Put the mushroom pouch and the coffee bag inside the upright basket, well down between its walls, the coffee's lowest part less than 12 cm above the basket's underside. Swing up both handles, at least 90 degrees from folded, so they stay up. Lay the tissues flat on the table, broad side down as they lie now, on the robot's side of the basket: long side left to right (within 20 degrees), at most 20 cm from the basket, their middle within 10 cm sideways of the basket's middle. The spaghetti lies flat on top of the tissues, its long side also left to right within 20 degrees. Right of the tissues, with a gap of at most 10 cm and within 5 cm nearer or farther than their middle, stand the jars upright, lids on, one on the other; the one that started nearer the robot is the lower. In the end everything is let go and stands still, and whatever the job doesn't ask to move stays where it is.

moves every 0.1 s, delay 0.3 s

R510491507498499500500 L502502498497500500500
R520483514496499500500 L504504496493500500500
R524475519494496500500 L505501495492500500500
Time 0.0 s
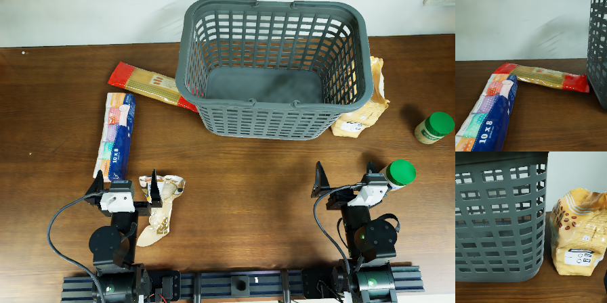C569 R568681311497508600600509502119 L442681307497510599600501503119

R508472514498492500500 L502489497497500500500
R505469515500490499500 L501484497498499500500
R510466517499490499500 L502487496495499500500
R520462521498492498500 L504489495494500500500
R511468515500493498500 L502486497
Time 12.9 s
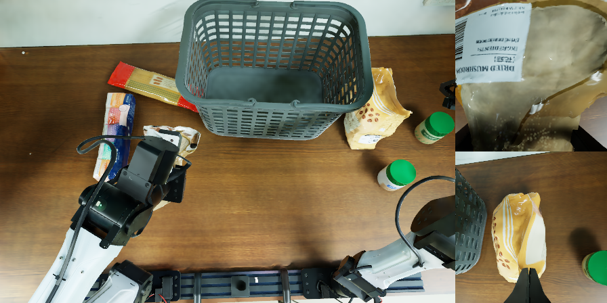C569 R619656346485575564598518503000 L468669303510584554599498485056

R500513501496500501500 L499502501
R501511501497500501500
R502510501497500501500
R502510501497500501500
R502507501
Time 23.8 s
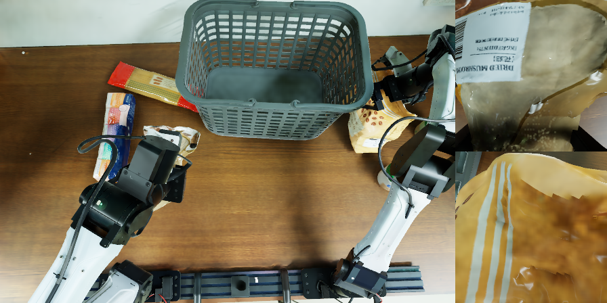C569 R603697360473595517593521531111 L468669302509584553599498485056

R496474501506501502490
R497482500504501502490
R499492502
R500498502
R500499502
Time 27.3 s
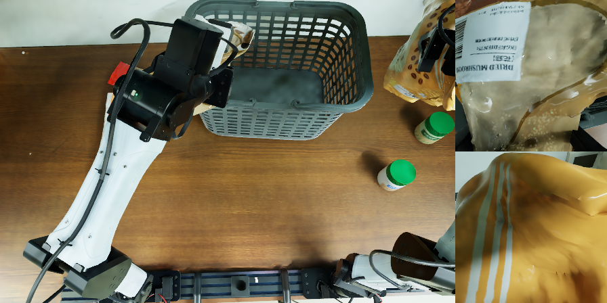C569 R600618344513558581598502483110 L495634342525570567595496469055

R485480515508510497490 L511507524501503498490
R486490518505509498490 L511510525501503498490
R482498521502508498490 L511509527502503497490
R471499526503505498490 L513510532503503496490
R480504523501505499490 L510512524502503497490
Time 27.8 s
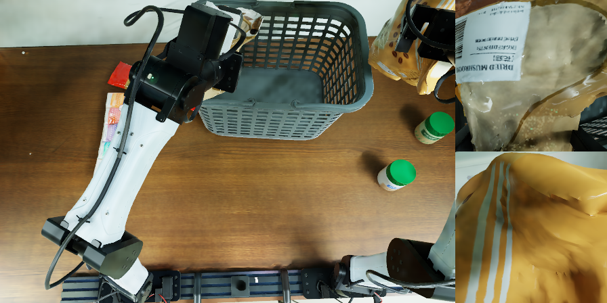C569 R588608347518548586598503478110 L499635350528567569594495467055

R481508524500506499490 L509517522500503498490
R477507526502506498490 L508521522499503499490
R467508527502505498490 L509529525498503499490
R477509523501505498490 L508528521497503500490
R479513524501506498490 L505532516494503501490
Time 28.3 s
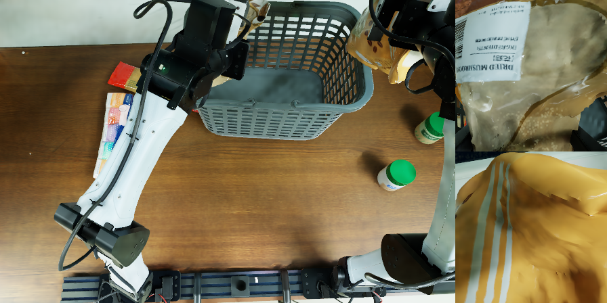C569 R575606352517545588598504479110 L504636359532561573594493465055

R476513526502506498490 L504536514491503503490
R467516527502504498490 L504539515489502504490
R475522524499504498490 L503531513491502503490
R479534525495505499490 L501531510492502502490
R480542525492506500490 L499532507492502501490
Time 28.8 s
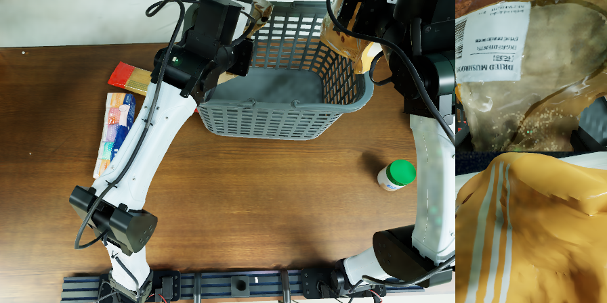C569 R563605357514541590598506482110 L506644365531565570593493465055

R477544526492506501490 L498535506491502502490
R481552524488506502490 L498543505489502503490
R487557520485507503490 L499549505488502503490
R492557518484507503490 L498549504488502503490
R492554518486506504490 L497549503488502503490
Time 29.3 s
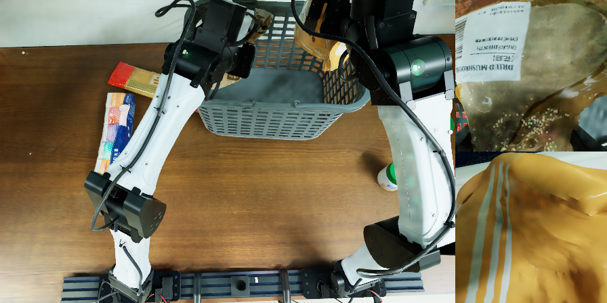C569 R553613362512545588598508483110 L506653367529572564594493465055

R494550516488505505490 L497552502487502504490
R496551514487505506490 L497555501486502504490
R498545512489505503490 L497548500488502503490
R501553514487505502490 L497544501489502503490
R501559514485505502490 L496544500488502503490
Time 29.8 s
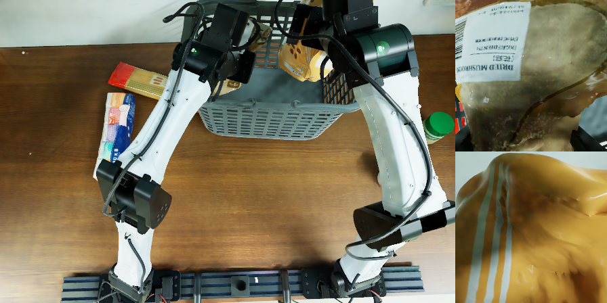C569 R549631365510562577597511478110 L506665368526578556594493466055

R502565514483505503490 L496550501487502503490
R502557513486505501490 L498541503490502502490
R501557512486504501490 L498536504491501501490
R502558511486504502490 L498533503492501501490
R503564512485504502490 L498537504491501501490
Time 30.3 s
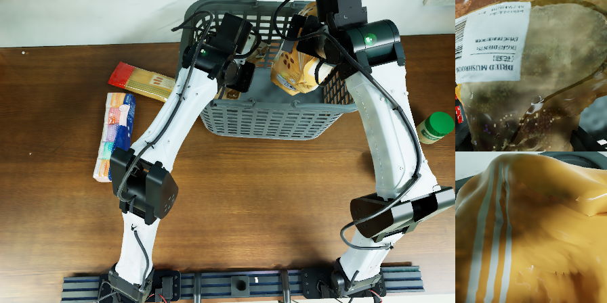C569 R548644367507574567595515474110 L506679367522586546594494466055

R504557511487504501490 L498533503491501501490
R503558511487503501490 L498535503491501501490
R502558512488503501490 L498535504491502500490
R503564513487503502490 L498538504490502501490
R503557511488502500490 L497533503492501501490
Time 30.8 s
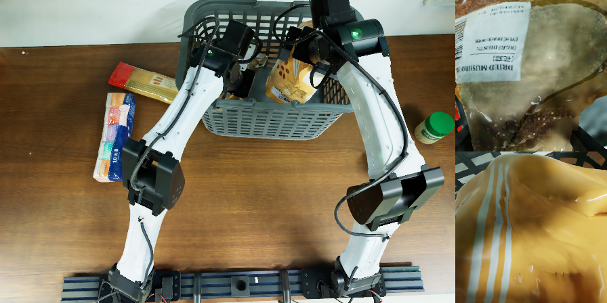C569 R548659368503583556594517470110 L506689368519590538594494466055

R503559509487502501490 L497531502493501501490
R502557509488502501490 L498527500493501500490
R503557509488502501490 L497526500493501500490
R503555508489502501490 L497527499493501500490
R503545507491502500490 L497523499494501500490
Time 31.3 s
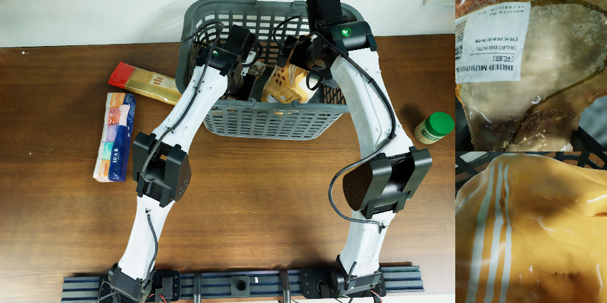C569 R548673371498589546592519467110 L506698368517593531594495466055

R503539505493502499490 L497521499495501500490
R503536504494501498490 L498521499495501500490
R503536503494501498490 L498522499495501500490
R504538501493501498490 L498523499494501501490
R505540501492501497490 L497522499494500501490
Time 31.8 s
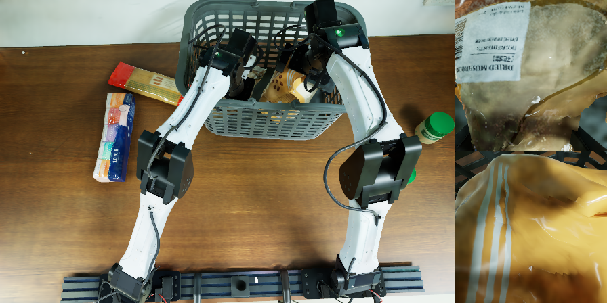C569 R548683373495592539591520465110 L506702368515595528594495466055

R505539501492501497490 L498520499495500500490
R504538501493501497490 L498519499496500500490
R504536501494501497490 L498519499496501500490
R505532500494501497490 L497519499496500500490
R505531500494501497490 L497519499496500500490
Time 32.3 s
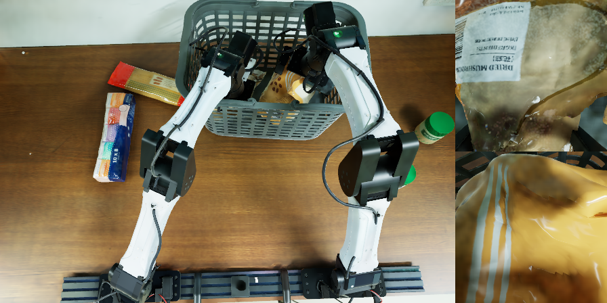C569 R548688373493593536591520464110 L506705368514596525594495466055

R505529500494501496490 L497518499496500500490
R505529500495501496490 L497518499496500500490
R505528500495501496490 L497518499496500500490
R505527500495501496490 L498516499496500500490
R504524499495501497490 L498509499
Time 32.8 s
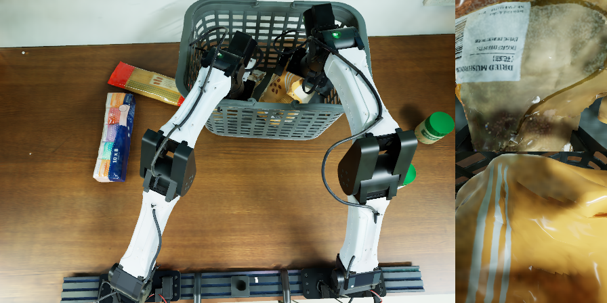C569 R548689373493593535591521464110 L506706368514596525594495466055

R504516499497501497490 L499503500
R504506500 L500498500
R503503500 L500497500
R503503500 L500498500
R503502500 L500497500
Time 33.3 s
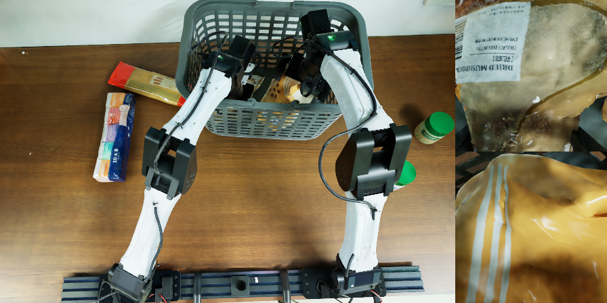C569 R548695373493595531591518463110 L505711367513597521594495467055

R504502500 L501497500
R503502499 L501497500
R503502500 L501498500
R503502499
R503502499
R503501499
R503501499
R503501499
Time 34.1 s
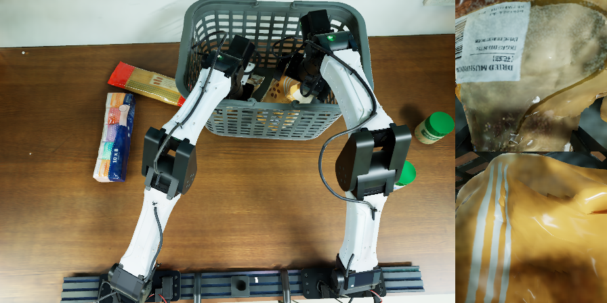C569 R548696373493595531591519462109 L505711367514597521594494467055

R503501500
R503501499
R502501500
R502501500
R503501500500499498514 L500498500500500500531
R503500500500499498511 L500499500500500500531
R502501500500499498509 L500499501501500500524
R495500499499499503500
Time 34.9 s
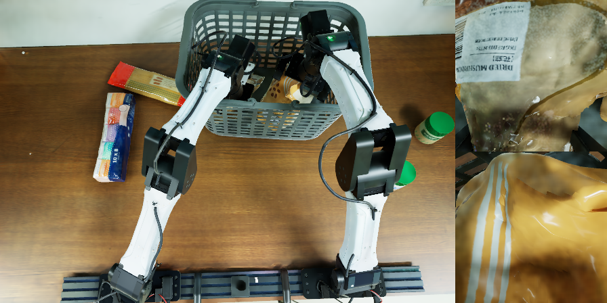C569 R548696373494595531591519462110 L505710367514597521594494467058

R492500498499499505500 L499502499
R491500498499499506500
R493480496502500504500 L499478501504500498500
R495460493505500503500 L499453503508500495500
R498441492510500501500 L500428502514500493500
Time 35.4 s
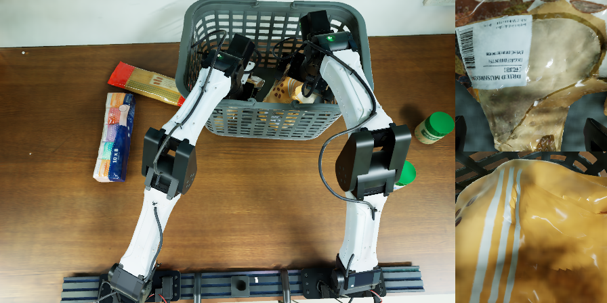C569 R551696374500595532592512462119 L505710368514597522594494467085

R500422494515501500500 L500412500519500491500
R498429500516501501489 L499434499514500493500
R496424500519500499489 L498442496513500495500
R495423498521498497494 L498448495512500496500
R496417494522497495490 L495441493514499497493
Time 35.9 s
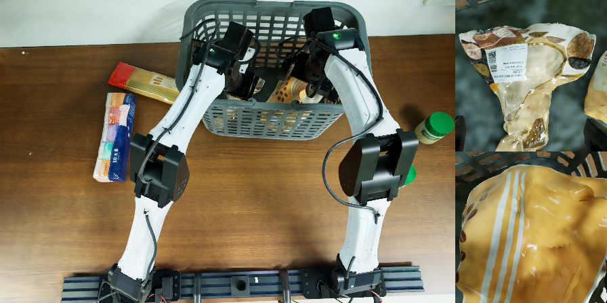C569 R553688370503594533592510461117 L506691369520591535594492466085

R500500500500500500490 L500500500500500500493
R500500500500500500495 L500500500500500500500
R497510502 L501514501
R497498500 L500509500
R496491501503500503500 L500508501
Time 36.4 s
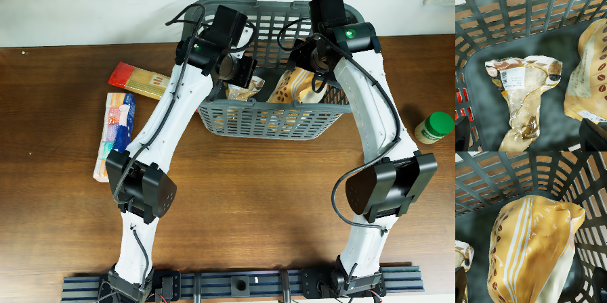C569 R554672369509589545593509464100 L505673368526584547593491465078

R496491501502500503500 L500508501
R496490501503500503500 L500508501
R496489502503500503500 L500508501
R496490502503500503500 L500508501
R495466500509499503500 L496484499504499501500
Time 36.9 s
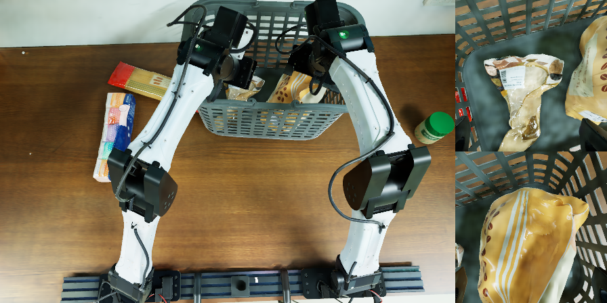C569 R554676369510590542593506463099 L506674368526585547593491465078

R494444498515498503500 L493460498510498501500
R497423494520496501493 L489437496516497501488
R499411492523494499493 L487415495521496501488
R499433494518494498470 L490422494519498501469
R506451490514492495473 L481436501518496500474
R514466487510491492487 L471456508516493500488
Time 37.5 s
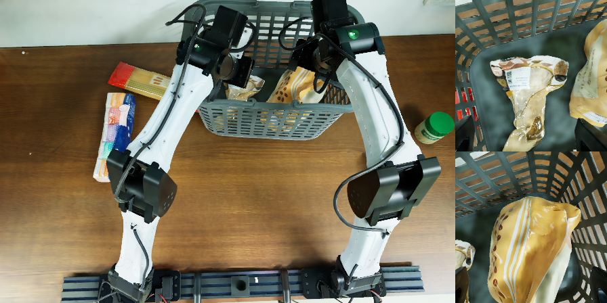C569 R554665367509586551593511465095 L504671369523583550594495466069

R520472482508490490500 L464468513515491501500
R528480479507490491475 L455480499512488501500
R537490479507491492475 L452487485511487501500
R537499478505492493488 L455488474510487500500
R525503483503492495500 L466484478508490499500
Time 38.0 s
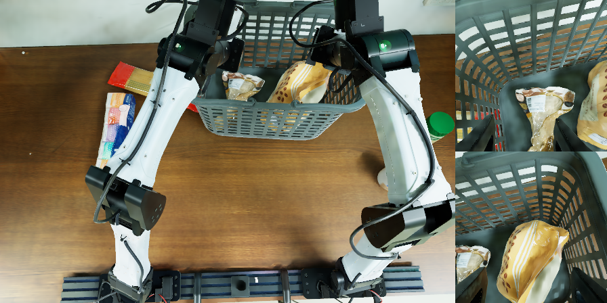C569 R557646363507574567597511478060 L498654372520571568596500471041

R518505486503491496500 L470485480507490499500
R515506489503491497500 L474490483507491498500
R515507488503492497500 L476493482506491499500
R512505490503493498500 L478491483505492498500
R509503491503494499500 L478491485504492499500
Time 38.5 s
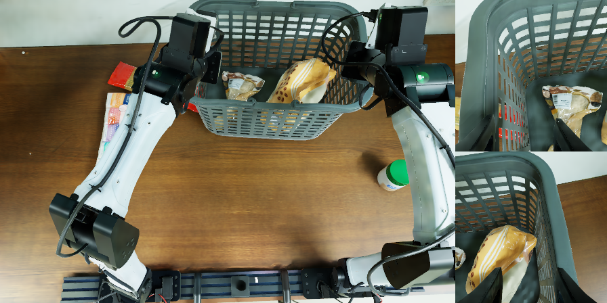C569 R570645357508568573599505484042 L485653366512564576598503482041

R507503493502494499500 L479493488504492499500
R506503493502495499500 L482493490504493499500
R506502494502495500500 L484493489504494499500
R506502494502496500500 L485493489504494499500
R506501494502496500500 L485494489504495499500
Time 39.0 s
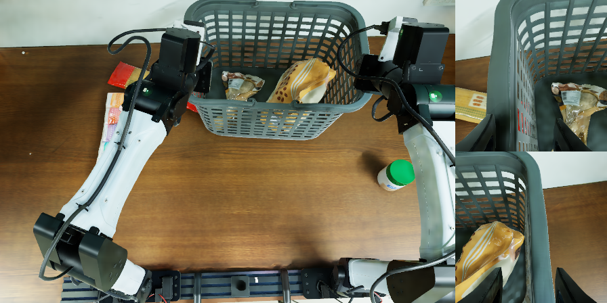C569 R576647354506565576599503490042 L480653362508561579599502488041

R503501495502496500500 L487493491503495499500
R501500497501497500500 L489493493502496499500
R499500498 L491492495502496499500
R499500498 L492492495502497499500
R499500498 L492492495502497499500
